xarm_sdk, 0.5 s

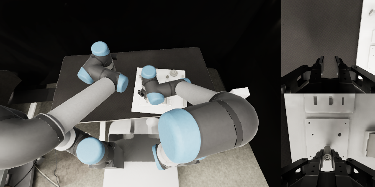R 342 -41 72, 0 0 -100, -14 -99 0, 15. L 429 179 181, 9 0 -100, -9 -100 0, 23. Camera -96 3 949, 47 0 -88, -4 -100 -2
right.set_servo_cartesian([341.9, -41.4, 71.9, -179.9, 0.2, -7.8])
right.set_gripper_position(152)
left.set_servo_cartesian([428.7, 178.8, 180.6, -179.8, -4.9, -5.2])
left.set_gripper_position(227)

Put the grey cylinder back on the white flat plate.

right.set_servo_cartesian([423.0, -199.1, 80.3, -179.9, 0.2, -7.8])
right.set_gripper_position(2)
left.set_servo_cartesian([428.7, 178.9, 180.7, -179.9, -5.0, -5.2])
left.set_gripper_position(226)
